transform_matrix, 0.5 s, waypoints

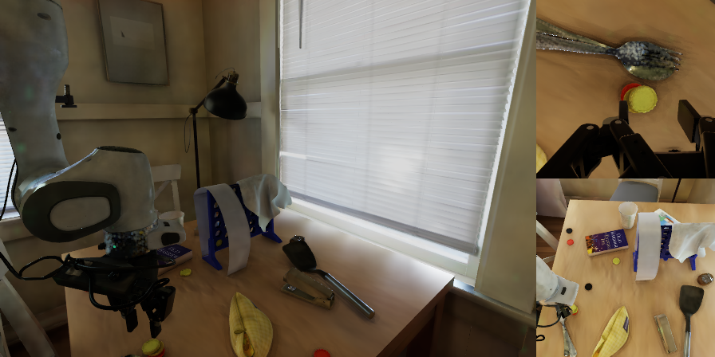R 321 -38 66, -1 0 -100, -49 87 0, 50. Camera 181 -517 461, 69 69 -23, 70 -71 -1
matrix: -0.870 -0.493 -0.005 0.321 -0.493 0.870 -0.003 -0.038 0.006 0.000 -1.000 0.066; gripper: 0.050

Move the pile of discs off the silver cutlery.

matrix: -0.869 -0.495 -0.001 0.328 -0.495 0.869 -0.002 -0.038 0.002 -0.001 -1.000 0.065
